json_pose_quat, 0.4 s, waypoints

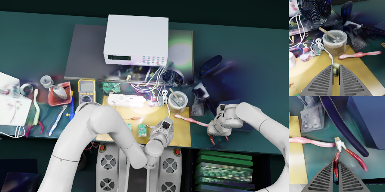R 424 -369 46, 5 -1 -100, -9 -100 0, 12. L 463 -143 77, 64 -28 -71, -41 -91 -1, 16. Camera 58 -17 1316, 40 0 -92, 5 -100 2
{"right": {"position": [0.424, -0.369, 0.046], "rotation": [0.003, 0.999, -0.046, 0.027], "gripper": 0.012}, "left": {"position": [0.463, -0.143, 0.077], "rotation": [0.073, 0.905, -0.194, 0.372], "gripper": 0.016}}

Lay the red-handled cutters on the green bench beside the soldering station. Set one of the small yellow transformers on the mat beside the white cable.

{"right": {"position": [0.426, -0.379, 0.034], "rotation": [0.002, 0.999, -0.046, 0.026], "gripper": 0.000}, "left": {"position": [0.444, -0.150, 0.049], "rotation": [0.081, 0.903, -0.209, 0.365], "gripper": 0.000}}
